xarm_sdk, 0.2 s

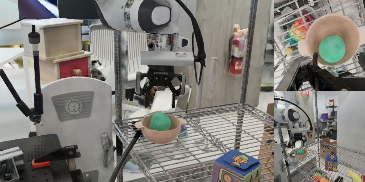R 626 271 102, -2 -1 -100, -94 34 2, 75. Camera 278 -529 450, 31 89 -33, 94 -33 0
arm.set_servo_cartesian([626.1, 270.8, 101.9, 179.1, -0.9, -109.7])
arm.set_gripper_position(725)

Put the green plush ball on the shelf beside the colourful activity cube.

arm.set_servo_cartesian([627.8, 269.5, 71.5, 180.0, 0.1, -109.8])
arm.set_gripper_position(727)
